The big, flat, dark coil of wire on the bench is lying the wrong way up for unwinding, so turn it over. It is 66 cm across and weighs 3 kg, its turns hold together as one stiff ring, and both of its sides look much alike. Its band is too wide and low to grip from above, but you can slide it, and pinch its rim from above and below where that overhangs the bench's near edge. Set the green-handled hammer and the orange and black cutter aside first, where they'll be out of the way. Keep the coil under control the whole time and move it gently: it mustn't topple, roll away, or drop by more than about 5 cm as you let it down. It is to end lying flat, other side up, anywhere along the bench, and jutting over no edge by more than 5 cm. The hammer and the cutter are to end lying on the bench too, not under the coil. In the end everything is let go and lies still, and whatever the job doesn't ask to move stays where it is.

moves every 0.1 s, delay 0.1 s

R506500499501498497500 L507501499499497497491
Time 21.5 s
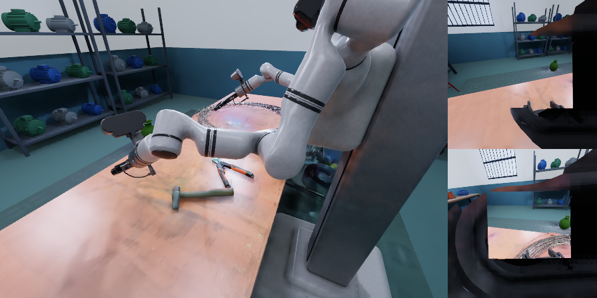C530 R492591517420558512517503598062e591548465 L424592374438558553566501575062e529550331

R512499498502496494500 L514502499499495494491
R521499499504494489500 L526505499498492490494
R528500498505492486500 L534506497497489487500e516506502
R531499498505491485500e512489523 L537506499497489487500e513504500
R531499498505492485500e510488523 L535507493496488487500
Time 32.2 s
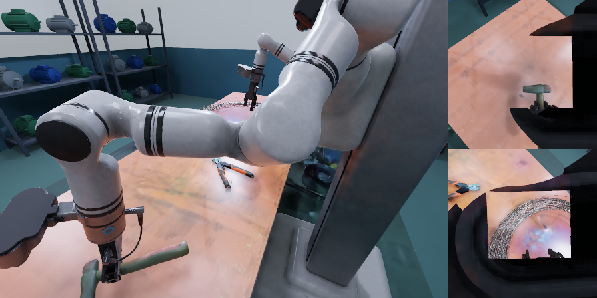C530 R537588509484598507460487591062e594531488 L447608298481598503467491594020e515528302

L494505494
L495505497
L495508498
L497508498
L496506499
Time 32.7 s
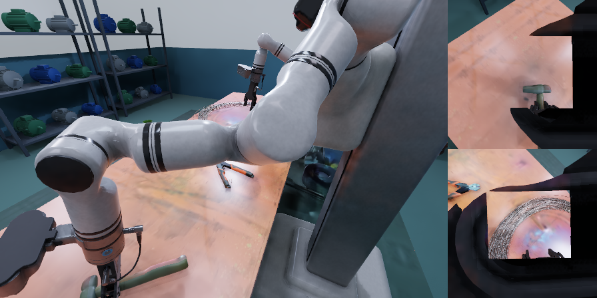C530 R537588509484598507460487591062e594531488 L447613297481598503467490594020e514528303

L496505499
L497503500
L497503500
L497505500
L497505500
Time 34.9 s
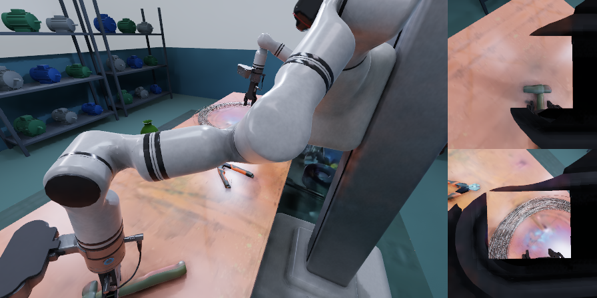C530 R537588509484598507460487591062e594531488 L446616296479598503466490594044e514529304

hold
hold
L501491501
L502481502
L504468506500502500518
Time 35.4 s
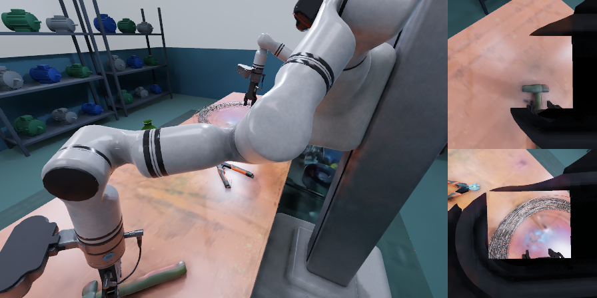C530 R537588509484598507460487591062e594531488 L446610298479598503467490594048e515529303

L508460512500503500518
L512472520499507500511
L517489526499510500500
L520498531500511499500
L513500520500506499500
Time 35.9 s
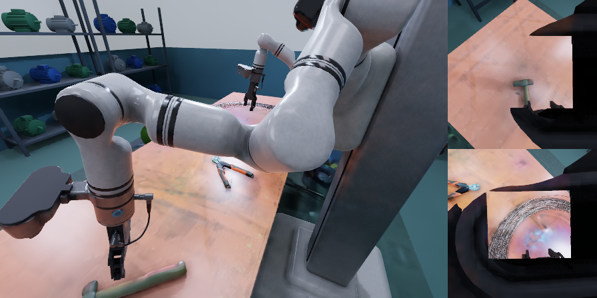C530 R537588509484598507460487591062e594531488 L452600308479598504480491598062e519530301

L512501520500506499500
L516500526499510499500
L518500532499511499500
L512501521500507500500
L512501521500507500500
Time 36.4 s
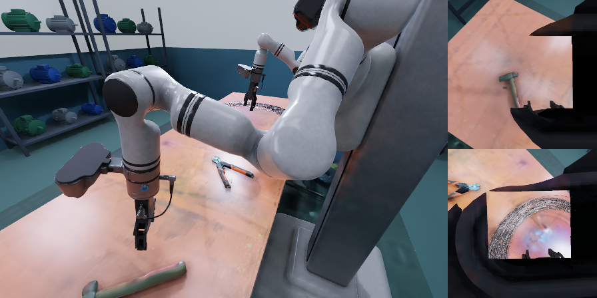C530 R537588509484598507460487591062e594531488 L458600321480598506495492600062e522534302

L516500527499510499500
L518500533499512499500
L511500521500507500500
L511500521500507500500
L515499527499510500500
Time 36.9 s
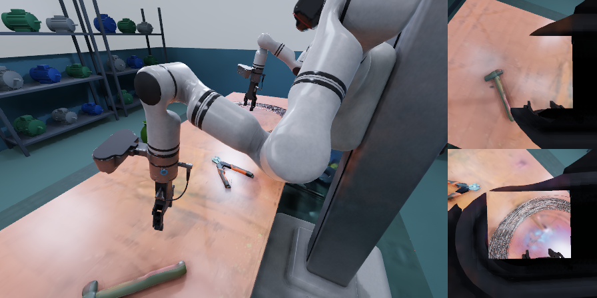C530 R537588509484598507460487591062e594531488 L466599334482598508513495599062e523537306

L518499533500511499500
L510499522500507500500e499507511
L510499522499508500500e499507512
L514499528499510500500
L516499534500511500500
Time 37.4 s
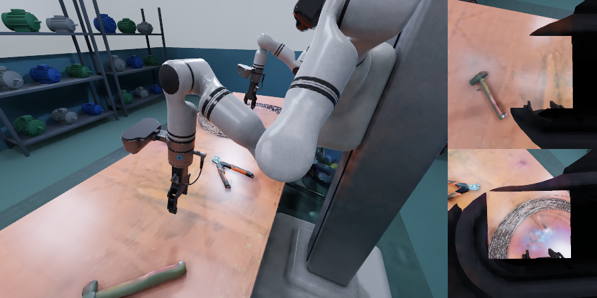C530 R537588509484598507460487591062e594531488 L473599347484598509528496596062e523540310

L511500521500507500500
L511499522500508500500
L514499528499510500500
L516498535500511500500
L510498522500507500500e492498507
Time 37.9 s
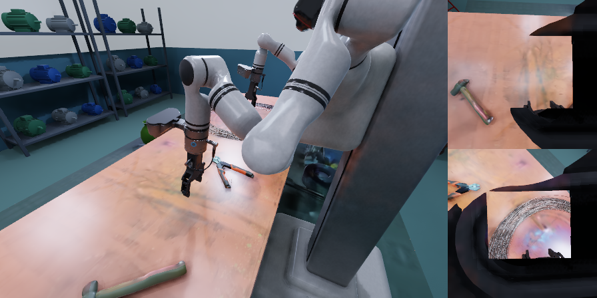C530 R537588509484598507460487591062e594531488 L481599362486598511545497589062e520542317

L511499522499508500500e490496506
L513498527499510500500
L515497533500512500500
L511498522500508500500
L511498523500508500500
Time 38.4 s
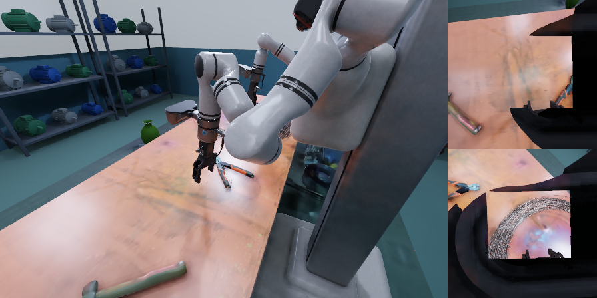C530 R537588509484598507460487591062e594531488 L488598374488599511559498581062e516541324

L514499528499510500500
L517499534499511500500e487495521
L511499522499507500500e488493512
L509498522500508500500
L513499526499510500500
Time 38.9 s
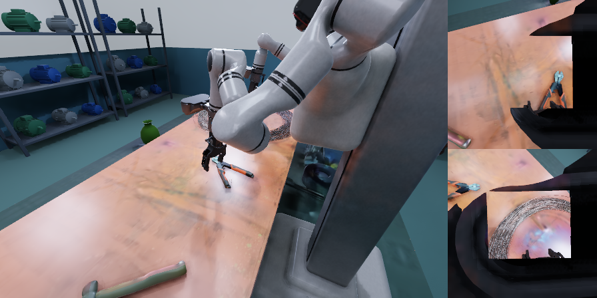C530 R537588509484598507460487591062e594531488 L495598387490599511571499570062e512539333

L517498532499511500500
L511499522499508500500
L509499518500506500500e490490511
L509499517500506500500e488489510
L506498516500506500500
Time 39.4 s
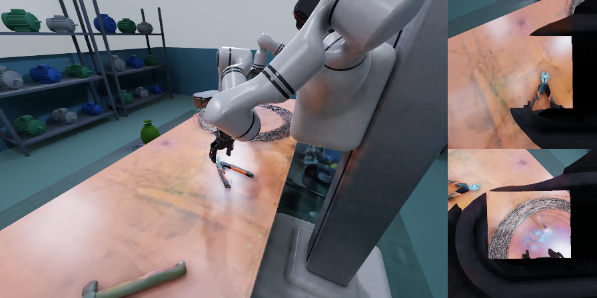C530 R537588509484598507460487591062e594531488 L501597397491599512580500560062e509537340

L505499512499504500500
L506500511500504500500
L506500509500504500500
L504500508e492491505
L504500508500502500500e491490505
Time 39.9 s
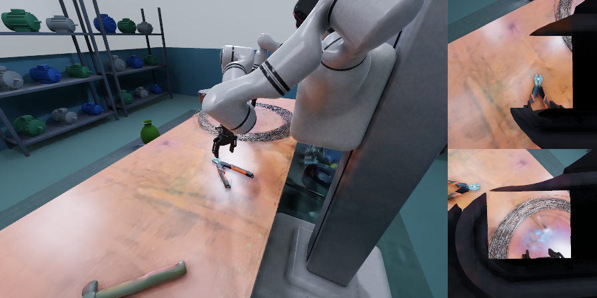C530 R537588509484598507460487591062e594531488 L504597402492599512583500556062e507535345

L501499506500503500500
L502499506
L502500505499502500500
L502500503
hold
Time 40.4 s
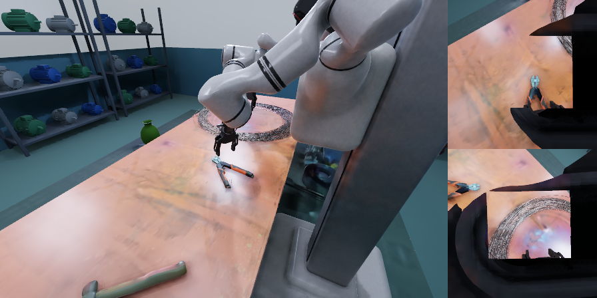C530 R537588509484598507460487591062e594531488 L504597405492599511585501553062e505533347

hold
hold
L497510505
L494520509
L494526511501499500500
L496526510
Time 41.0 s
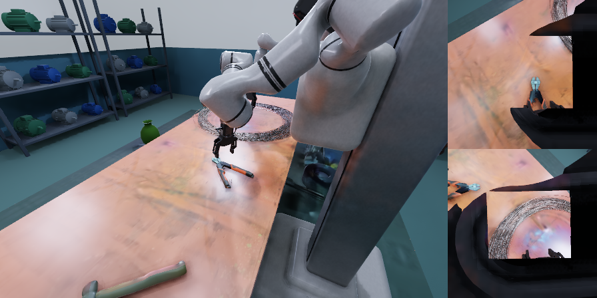C530 R537588509484598507460487591062e594531488 L502604408492599511585501552062e506534348

L497522508
L497517507e499499501
L498514504e497497499
L497510502
L498509500
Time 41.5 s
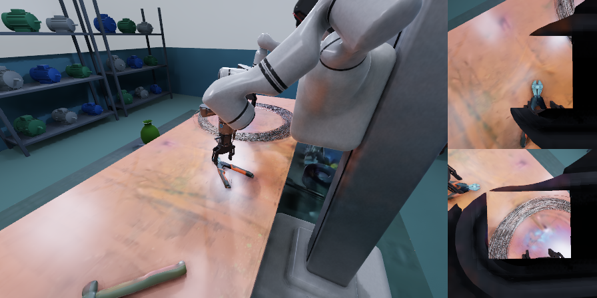C530 R537588509484598507460487591062e594531488 L501613410492599512585500553062e508535349

L499508500
L500508501
L500505501
L500505500e495496498
L499507500e495495498
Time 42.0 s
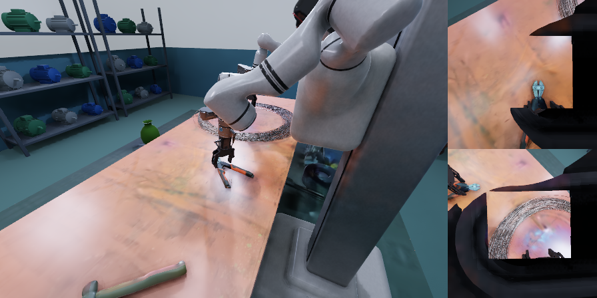C530 R537588509484598507460487591062e594531488 L502617410493599512585500553062e508535349

L497505501
L498502500
hold
L499500500501500499460
L499500501501500499460
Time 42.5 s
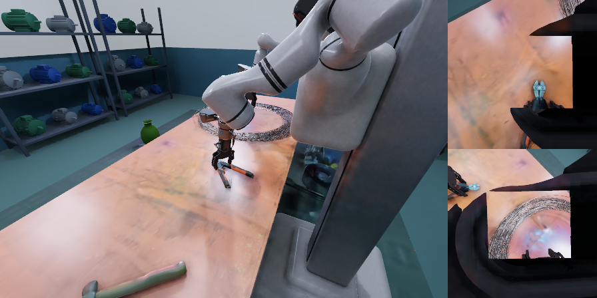C530 R537588509484598507460487591062e594531488 L501618410493599512585500552049e507534349

L500500500500500500460
L501500501500500500460
L501500501500500500460
L501500501500500500460
L501500501500500500460
